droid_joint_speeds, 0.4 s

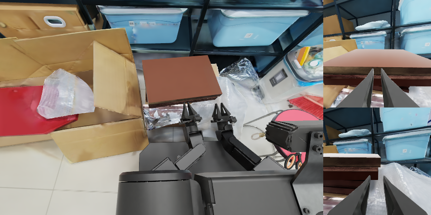R joints 8 16 34 -80 -25 -19 -43, 366 -141 386, 96 12 25, 14 -99 -9, 30. L joints -4 -4 -55 89 5 64 17, 344 54 453, 98 16 15, 17 -98 -7, 16. Camera 69 194 1091, 38 -2 -93, -2 -100 2

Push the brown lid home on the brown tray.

[0.27, 0.30, 0.00, -0.86, 0.06, -0.29, 0.88, 0.40, -0.19, -0.28, -0.15, 0.62, -0.68, 0.17, -1.03, 0.40]
